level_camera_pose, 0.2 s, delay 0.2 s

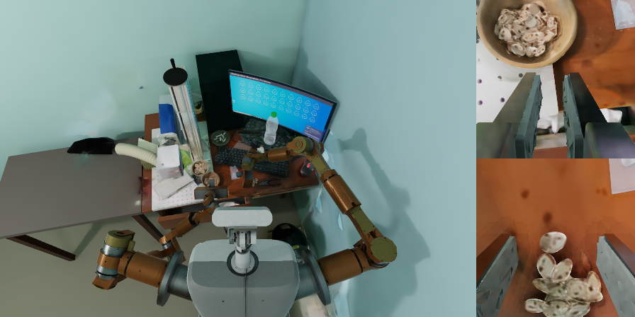R 7 1343 689, -13 99 0, -1 0 100, 36. L -152 1246 597, -2 81 59, 100 -1 5, 9. Camera 1384, -2 85 53, 100 2 0
R502836422487599500499500600036 L462811399498581559600499505009

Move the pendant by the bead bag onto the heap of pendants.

R502838422486599500498499600034
